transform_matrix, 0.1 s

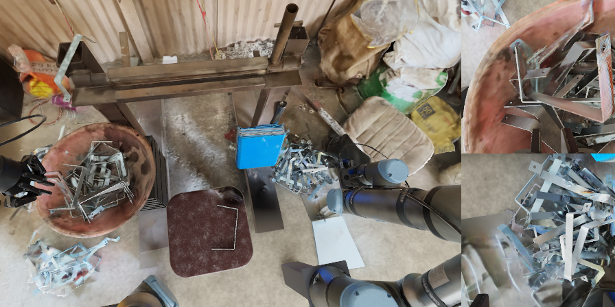R 382 -539 345, 18 0 -98, 98 -1 18, 86. L 426 465 633, -6 -10 -99, 98 -19 -4, 19. Camera 228 23 1286, 33 -11 -94, -16 -99 6
right matrix: 0.006 0.984 0.177 0.382 1.000 -0.006 0.003 -0.539 0.004 0.177 -0.984 0.345; gripper: 0.086
left matrix: 0.187 0.980 -0.062 0.426 0.976 -0.193 -0.104 0.465 -0.114 -0.041 -0.993 0.633; gripper: 0.019

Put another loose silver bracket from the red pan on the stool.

right matrix: 0.005 0.984 0.178 0.382 1.000 -0.006 0.003 -0.539 0.004 0.178 -0.984 0.344; gripper: 0.087
left matrix: 0.099 0.993 -0.063 0.419 0.986 -0.106 -0.126 0.492 -0.132 -0.049 -0.990 0.635
